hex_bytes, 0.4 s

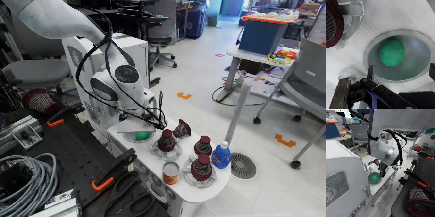R -97 527 564, 1 94 34, -100 4 -8, 87. Camera 595, 2 59 81, 100 -3 0

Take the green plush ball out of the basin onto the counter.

7FA7F88837EA7E47FE000
